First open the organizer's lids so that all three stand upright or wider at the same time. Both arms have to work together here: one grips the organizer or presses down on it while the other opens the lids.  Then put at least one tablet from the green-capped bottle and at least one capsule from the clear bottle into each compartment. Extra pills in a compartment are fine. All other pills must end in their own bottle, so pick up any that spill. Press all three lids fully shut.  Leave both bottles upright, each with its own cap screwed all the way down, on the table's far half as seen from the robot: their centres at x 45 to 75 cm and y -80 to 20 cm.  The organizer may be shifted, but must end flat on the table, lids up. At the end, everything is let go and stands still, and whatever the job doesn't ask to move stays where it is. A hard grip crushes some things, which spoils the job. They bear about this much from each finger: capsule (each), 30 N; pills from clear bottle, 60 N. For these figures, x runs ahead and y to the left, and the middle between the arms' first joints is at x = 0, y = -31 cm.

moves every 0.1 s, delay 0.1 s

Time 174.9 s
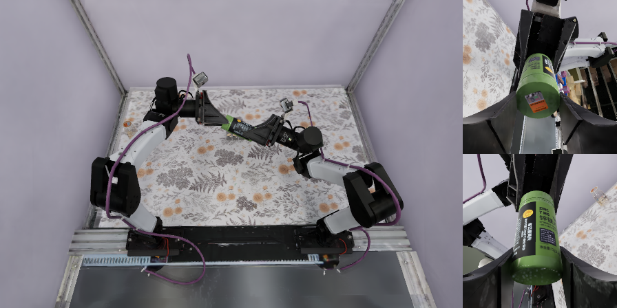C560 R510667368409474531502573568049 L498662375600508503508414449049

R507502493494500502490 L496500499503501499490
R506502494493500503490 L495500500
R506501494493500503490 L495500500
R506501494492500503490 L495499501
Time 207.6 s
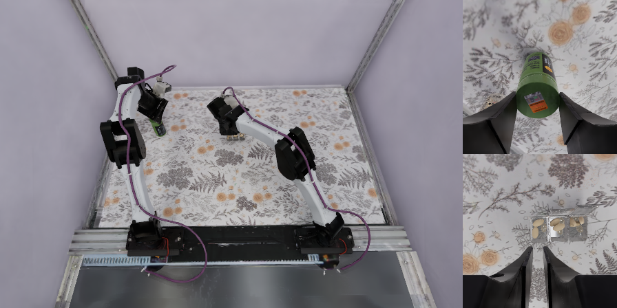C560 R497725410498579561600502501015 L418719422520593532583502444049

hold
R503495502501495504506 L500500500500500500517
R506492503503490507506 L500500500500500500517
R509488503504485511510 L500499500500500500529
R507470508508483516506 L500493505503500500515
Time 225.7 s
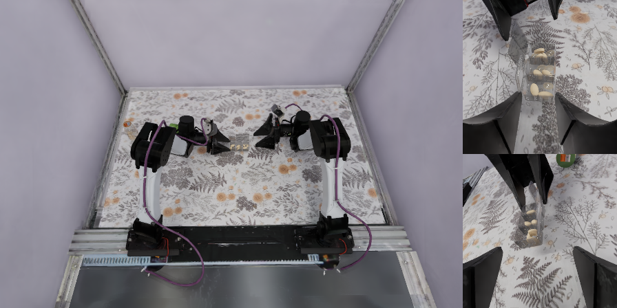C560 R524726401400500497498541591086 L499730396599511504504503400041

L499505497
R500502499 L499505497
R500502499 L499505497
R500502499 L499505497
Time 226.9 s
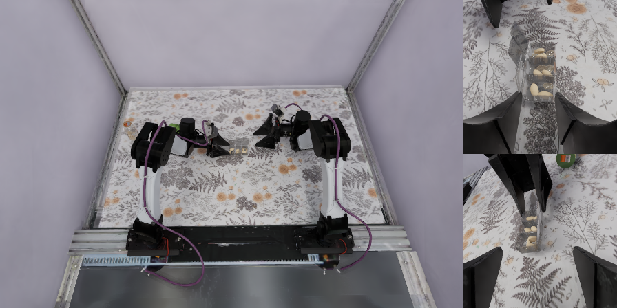C560 R524726401400500497497541591086 L498735394599514502502498400041

L501510507502498503490
L501509507502498502490
L502507507503499502490
L502507507503499502490
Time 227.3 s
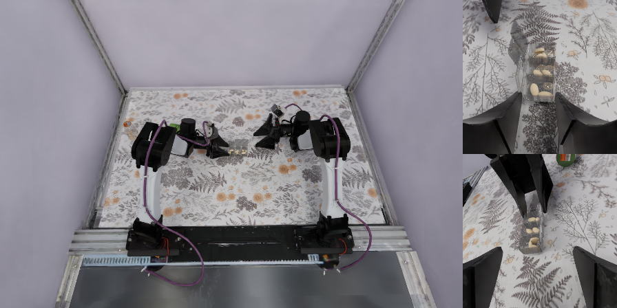C560 R524727401400500497498542591086 L498737394599516502503498400041

L502507507502499502490
L501507506502498502514
L501507506501498502509
L501507505501498502508
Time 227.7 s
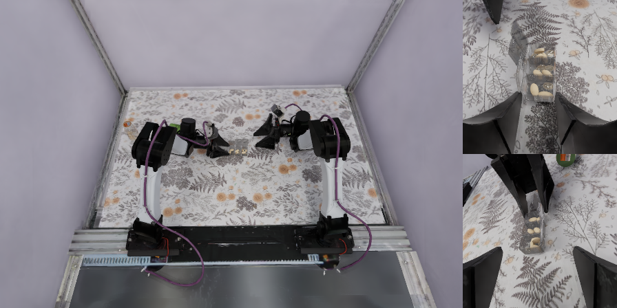C560 R524727401400500497498542591086 L498737395599516503503500400046

L501503504
L502498503
L501498501
L500498500500500500510
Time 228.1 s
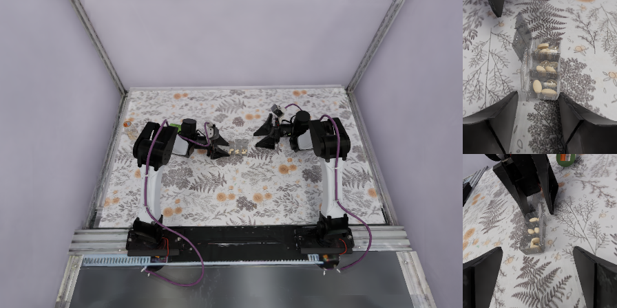C560 R524727401400500497498542591086 L498739396598517504504500400050

L500498500500500500510
L500498500500500500507
L500498500
L500498500
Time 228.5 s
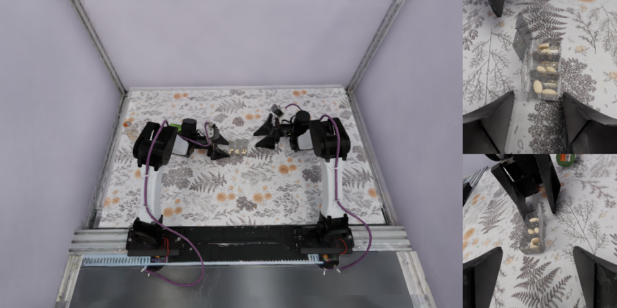C560 R524727401400500497498542591086 L498739396598518504504500400059

L500498499
L500498499
L500498500
L500498500
L500498499
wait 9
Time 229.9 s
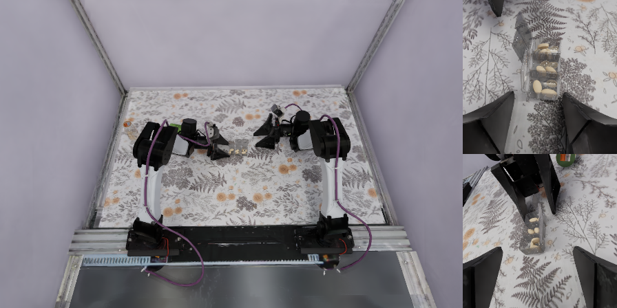C560 R524727401400500497498542591086 L498739396598518504504500400059

R486500499500502499500 L499499500501503498500
R471501498500503499500 L497500500501505496500
R461501498500505499500 L497500499500507494500
R455499498500505499500 L498500499500509493500
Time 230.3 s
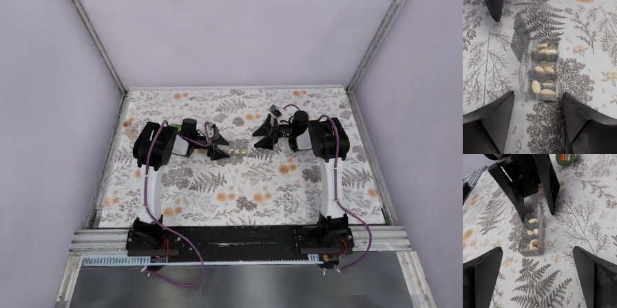C560 R521728400400501497498542591086 L498738395599517503503500400059

R468498501500506500500 L499502499500508494500
R477498504500507500500 L497507499499506495500
R482498506501507500500 L495510498499505497500
R482497506501507500500 L495511500499504497500
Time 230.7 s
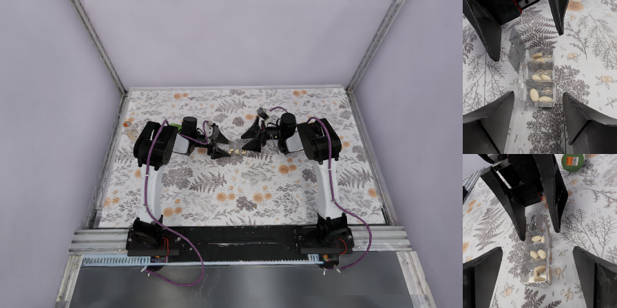C560 R510728399400502498499542591086 L499736394599513497497501400059

R481497503501506500500 L495510502499503497500
R481497502500504500500 L495510502498502498500
R485498503500504500500 L495510501
R488497504500504500500 L497503500
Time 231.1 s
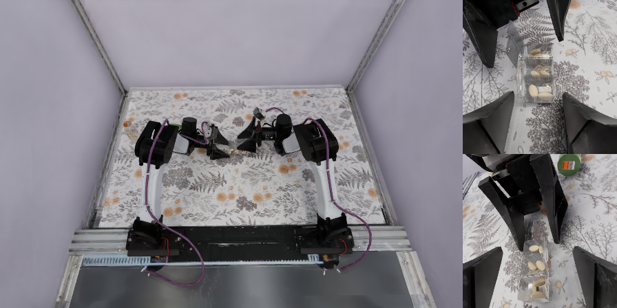C560 R505728399400502501502542591086 L498738394599511494494500400059

R491497504501504500500 L500499501
R490498503500504500500
R489498503501503500500
R489498503501503500500
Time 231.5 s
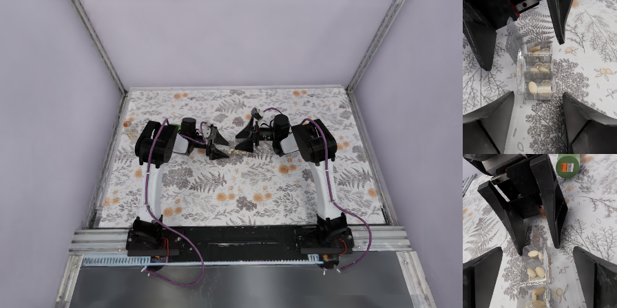C560 R503728399400502503504542591086 L498739395599510494494500400059

R491497503
R494498503
R497498503
R497498503
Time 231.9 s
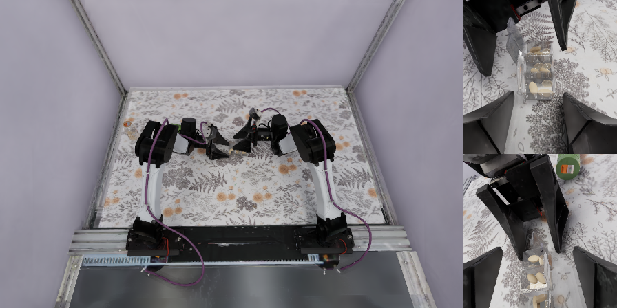C560 R501728399400503504504542590086 L498739395599510494494500400059

R497498502
R497498502
R497498502
R498498501
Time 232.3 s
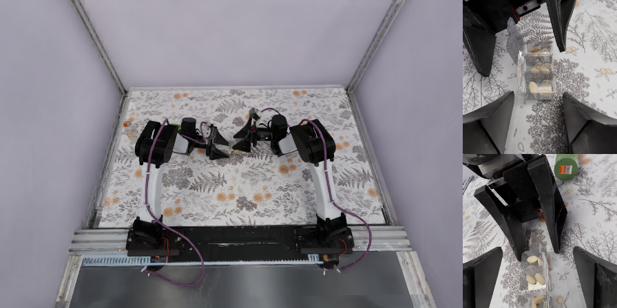C560 R501728399400503505506542590086 L498739395599510494494500400059

R499498501
R500498501
R500498500
R500498500
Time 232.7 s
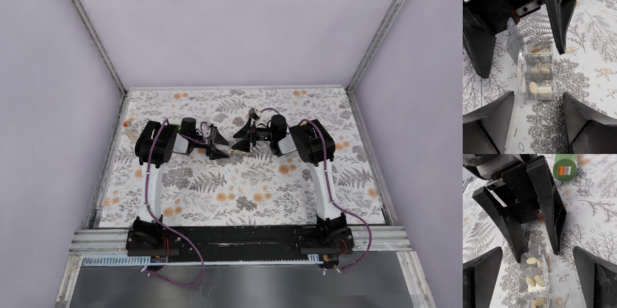C560 R500728399400503506506542590086 L498739395599510494494500400059

R500498500
R500498500
R500498500
R500498500
R500498500
R500498500
R500497499 L500501500500500500492
R500496498 L500500500500500500492
R500496497 L500501500500500500484
R500495496 L500500500500500500489
R500494495 L500500500500500500485
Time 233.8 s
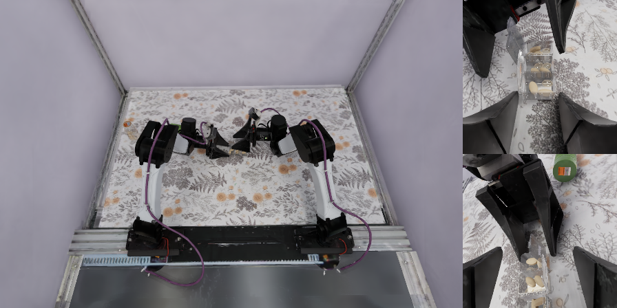C560 R500728400400503506506542591086 L498739395599510494494500400046

R500493495 L500500500500500500491
R500490492502500500500 L500500500500500500480
R500487489504500500500 L500500500500500500482
R500485485508500499500 L500500500500500500483
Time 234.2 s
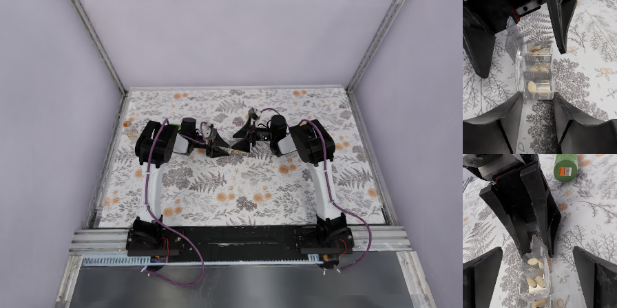C560 R500728399400503505506541591086 L498739395599510494494500400038

R500484484511500499500 L500500500500500500483
R500488483514501499500
R501494483514501499500
R502498486511501499500
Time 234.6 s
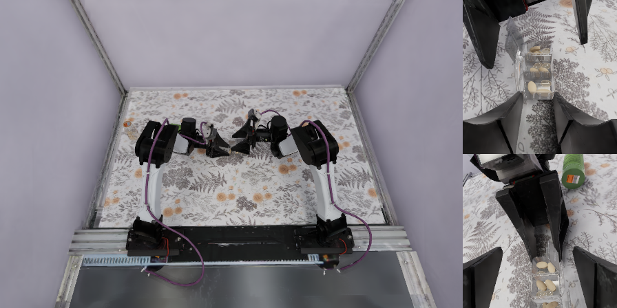C560 R500724395400502505506532595086 L498739395599510494494500400038

R502500488511501499500
R501498490512501499500
R501497489512501499500
R501497489512501499500
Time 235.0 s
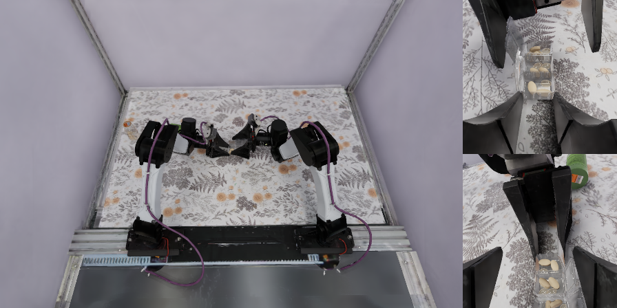C560 R499726393400503506506522597086 L498739395599510494494500400038

R501498488512501499500
R502498491508501499500
R502497493505501500500
R502496495
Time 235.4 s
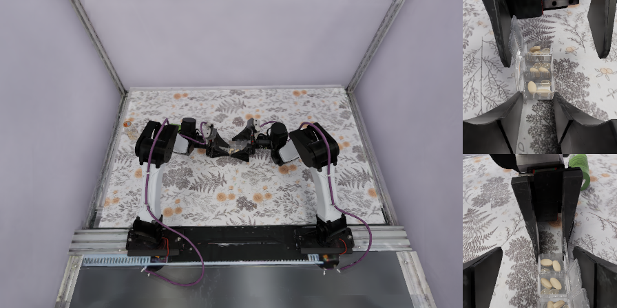C560 R499726391400503506506512599086 L498739395599510494494500400038

R503496495
R503497495
R503498494
R502498495
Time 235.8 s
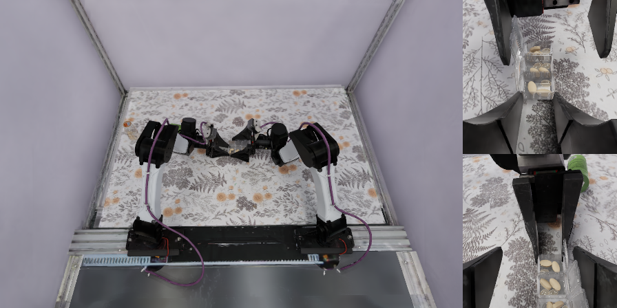C560 R499726390400503506507510599086 L498739395599510494494500400038

R501498497
hold
hold
hold
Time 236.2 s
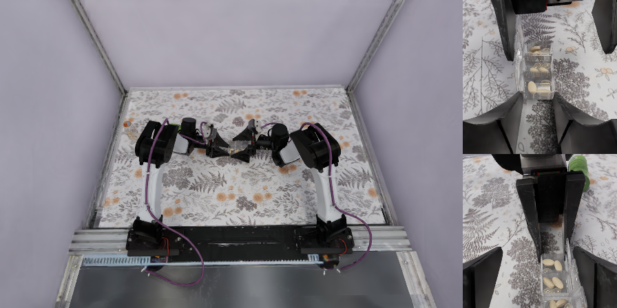C560 R500725390400503507507510599086 L498739395599510494494500400038

hold
R500501496502500499500
R499501493504500499500
R499503489507499499500
R498504488509499499500
R498506488507499499500
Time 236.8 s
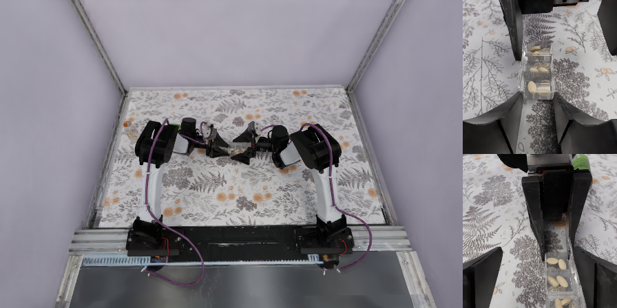C560 R500726387400503507507507600086 L498739395599510494494500400038

R498507488505500500500
R498508489503500500500
R499510490
R499514492
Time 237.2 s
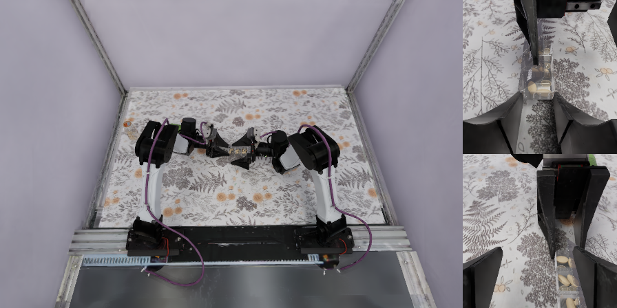C560 R499727383400503507507502600086 L498739395599510494494500400038

R499518492
R500522495
R501527497
R501528498497500498500
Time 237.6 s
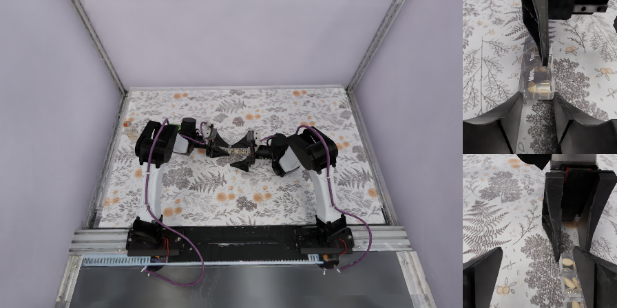C560 R499728381400502506506499600086 L498739395599510494494500400038

R501526499497501498500
R501522500 L500500500500500500515
R501518500 L500500500500500500515
R501516500 L500500500500500500513
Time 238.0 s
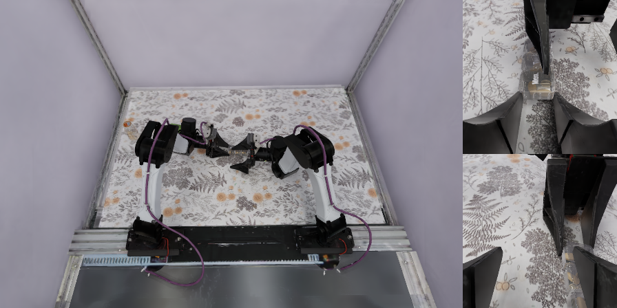C560 R499731381400502507507499600086 L498739395599510494494500400044

R501515500
R501516499
R501516499
R501514499
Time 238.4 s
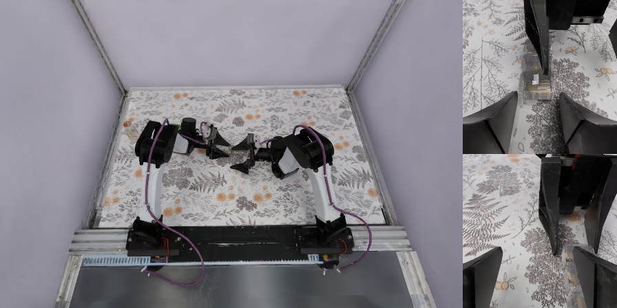C560 R499732381400502507507499600086 L498739395599510494494500400052

R500506500 L499500500500500500510
R500499500 L497499500500500500510
R500493500 L492498500500500500508
R500488500 L488497501
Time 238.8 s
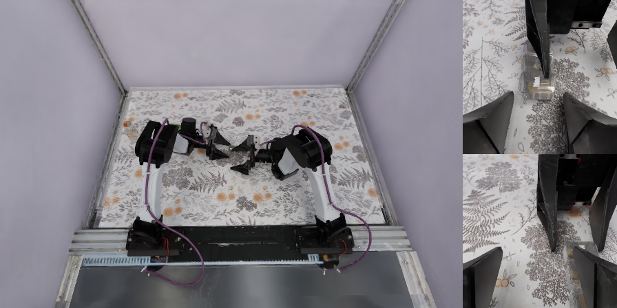C560 R499733381400502507507499600086 L498739395599510494493500400061

R500486500 L487496501
R500483500 L485495501
R500482500 L486494500
R500481499 L486493500
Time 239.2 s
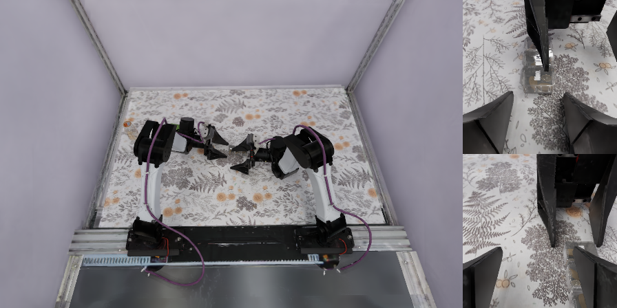C560 R499732381400504507507501600086 L496739395599509493492501400061

R501481499 L486492500
R501481499 L486491500
R500481499 L486490500
R501483499 L489489500
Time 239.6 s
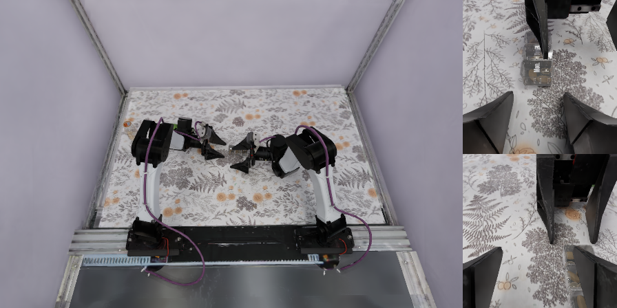C560 R499730381400504507507502600086 L493739395599510493493500400061

R501486499 L492489500
R501488499 L494489499
R501488499 L496489500
R500488499 L496489500
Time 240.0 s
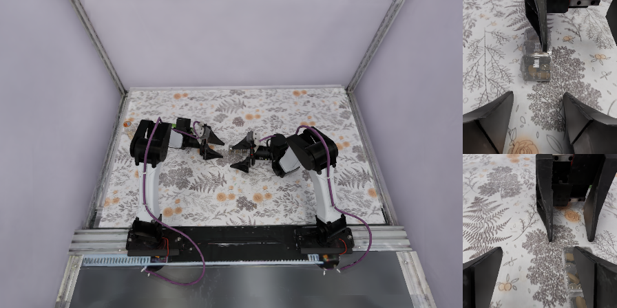C560 R499729381400504507507502600086 L491739395599510493493500400061

R500488499 L496489501
R500492500 L496490501
R500497499 L498491501
R501502499 L499495501
